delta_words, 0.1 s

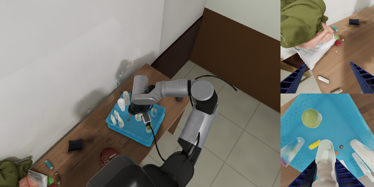R -25 950 416, 0 100 0, -92 0 -40, 38. L -485 859 -167, -26 59 77, 94 0 33, 103. Camera 1063, -1 87 50, 100 2 0

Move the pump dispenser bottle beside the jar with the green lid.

R right 2 near 15 cw 8 close 6
